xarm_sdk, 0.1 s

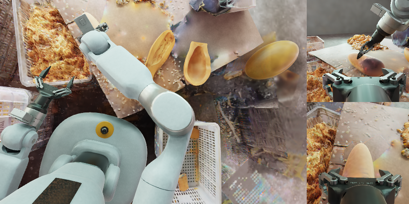R 655 165 389, 47 38 -80, 71 -69 9, 101. L 423 212 446, 96 -13 -25, -13 -99 1, 102. Camera 344 -112 1162, 7 -12 -99, 26 -96 14
right.set_servo_cartesian([654.8, 165.1, 389.3, 173.3, -36.8, 49.8])
right.set_gripper_position(842)
left.set_servo_cartesian([422.8, 211.8, 445.9, 177.0, -75.2, -4.8])
left.set_gripper_position(850)

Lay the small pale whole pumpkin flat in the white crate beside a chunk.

right.set_servo_cartesian([655.9, 161.6, 370.1, 173.2, -36.5, 49.6])
right.set_gripper_position(848)
left.set_servo_cartesian([422.9, 211.7, 445.7, 177.0, -75.2, -4.8])
